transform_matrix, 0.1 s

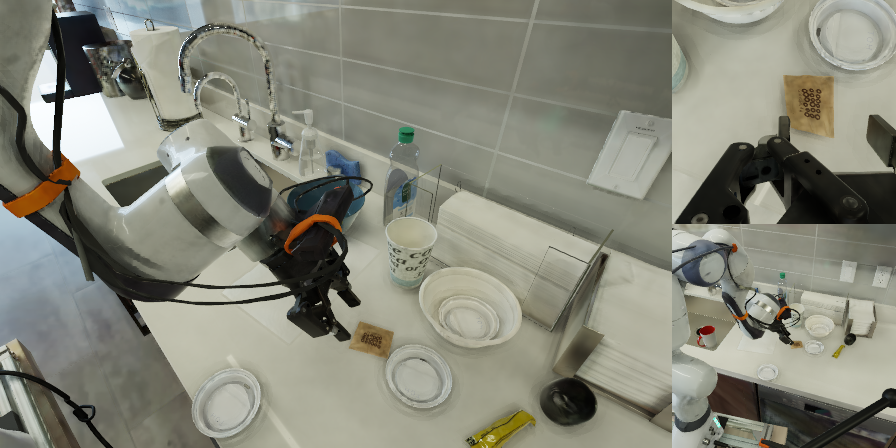R 468 -249 56, 25 -54 -81, -90 -44 2, 62. Camera 221 -464 497, 57 54 -62, 66 -75 -4
matrix: 0.360 -0.900 0.246 0.468 -0.724 -0.435 -0.536 -0.249 0.589 0.015 -0.808 0.056; gripper: 0.062

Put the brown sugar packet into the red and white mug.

matrix: 0.353 -0.901 0.254 0.471 -0.727 -0.435 -0.532 -0.251 0.589 0.003 -0.808 0.057
